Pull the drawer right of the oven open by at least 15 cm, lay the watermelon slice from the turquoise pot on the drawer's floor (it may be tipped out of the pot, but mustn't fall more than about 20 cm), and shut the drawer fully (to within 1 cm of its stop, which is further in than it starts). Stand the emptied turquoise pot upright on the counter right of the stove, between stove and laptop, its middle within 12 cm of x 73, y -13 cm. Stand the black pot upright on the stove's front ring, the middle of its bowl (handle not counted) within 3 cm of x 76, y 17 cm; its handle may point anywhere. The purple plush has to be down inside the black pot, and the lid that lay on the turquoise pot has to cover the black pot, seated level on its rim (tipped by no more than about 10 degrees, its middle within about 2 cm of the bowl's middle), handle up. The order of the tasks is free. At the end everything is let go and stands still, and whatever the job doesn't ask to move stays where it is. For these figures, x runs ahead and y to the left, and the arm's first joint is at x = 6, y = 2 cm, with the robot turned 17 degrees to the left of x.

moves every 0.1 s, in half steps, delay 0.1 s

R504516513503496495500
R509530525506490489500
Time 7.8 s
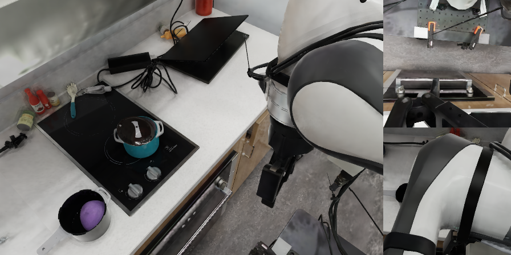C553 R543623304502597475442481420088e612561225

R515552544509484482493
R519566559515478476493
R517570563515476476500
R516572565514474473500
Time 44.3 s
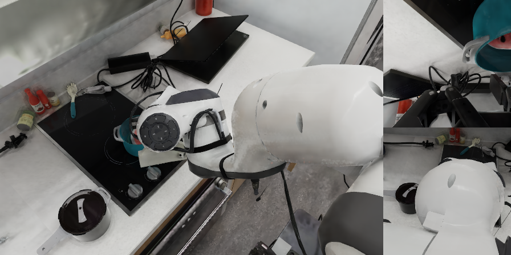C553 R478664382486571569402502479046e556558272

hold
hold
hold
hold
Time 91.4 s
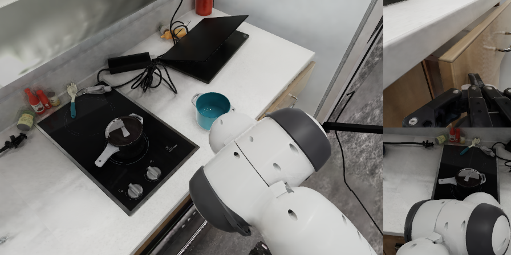C553 R571714410512523597598513485002e529596301

R455502547506494501498
R456502545506494501498
R456502545506494501498
R454502546506494501498
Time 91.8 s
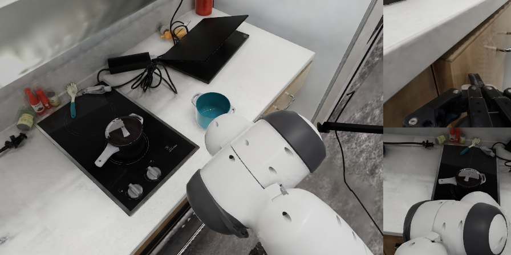C553 R569714412511523597598513486002e527597301

R454502546506494501498e472538497
R457502543506494501498e475536496
R462500539506496501498
R464502535507496504498
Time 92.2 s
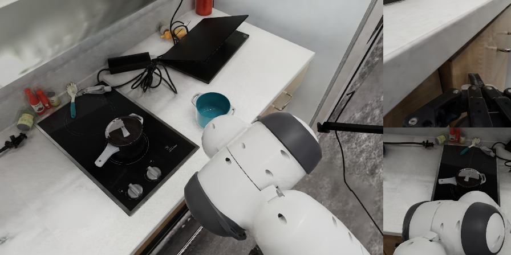C553 R567714414510523597598512487002e526598300

R467502533507496504498
R467502533506496505498
R468500531506496505498
R471500530506496505498
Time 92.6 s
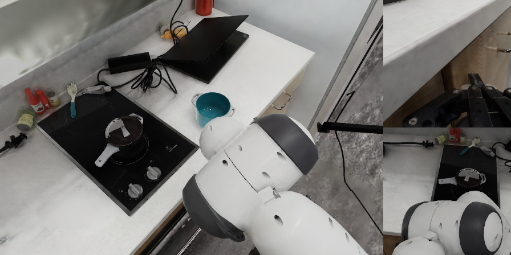C553 R566714414509522597599512488002e525599300

R475500526505498503498
R480500521
R485500517
R483498516
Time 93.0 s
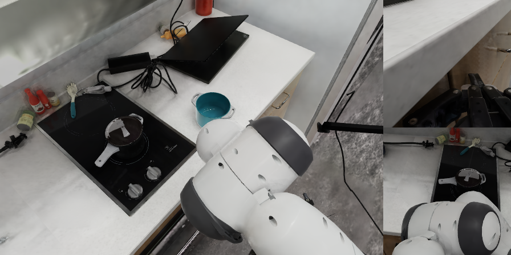C553 R565715416509521597598513488002e525601300

R482496513
R482494513
R488494501
R497494489
R509484464500498504514
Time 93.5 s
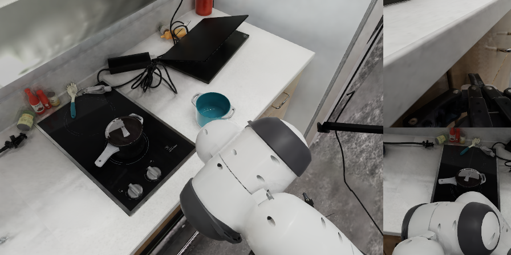C553 R565715416510521597598513487002e524602300

R520478445497502505512
R525472434495502506508
R531448419489508508526
R537428407483514511525e539376442
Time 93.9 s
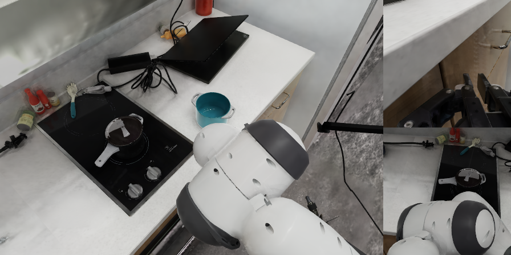C553 R567714412511523597598513486014e523600297

R530436421485512512526e542386450
R518452439488508510518
R509472457492504507509
R508488471494500503500
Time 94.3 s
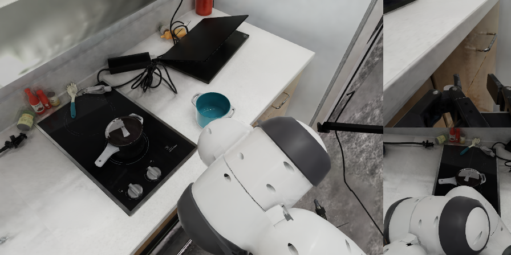C553 R571707404515528595597516480040e524590292

R508492477
R507494481
R506492485
R505490491
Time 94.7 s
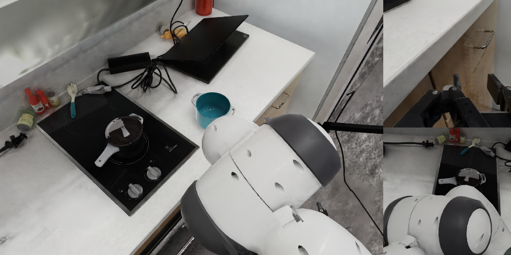C553 R571707402515530594597516480040e526588291

R502492496
R502494501
R503498504
hold
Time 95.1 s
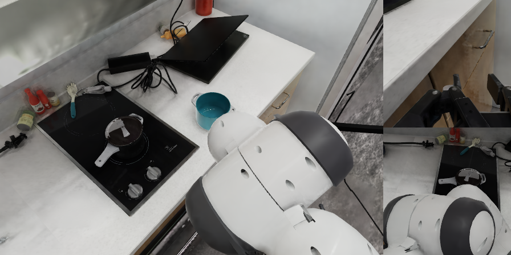C553 R571705401515531594596517480040e528585290

R499504502
R497504501
R496504503
R496504503
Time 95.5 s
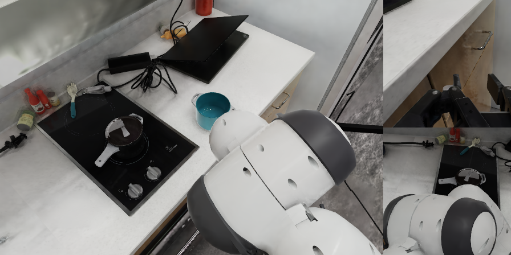C553 R572705401515530594596517480040e528585291

R496504503
R499504502
hold
hold
hold
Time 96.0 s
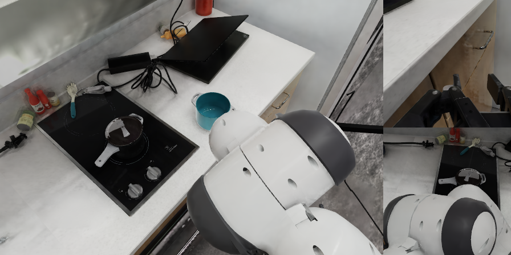C553 R571705401514530594597517480040e528585291

hold
hold
hold
hold
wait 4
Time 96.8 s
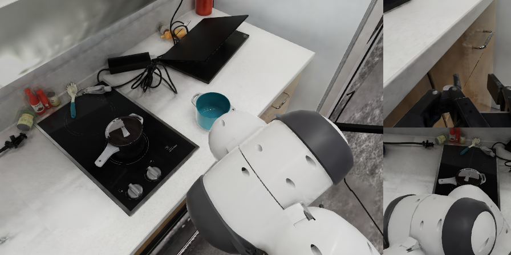C553 R572706401514530594597516480040e528585291

hold
hold
hold
hold
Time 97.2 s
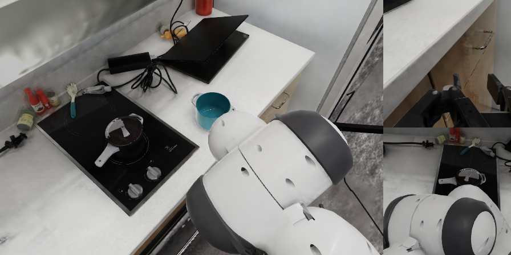C553 R572706401514530594597516480040e528585291

hold
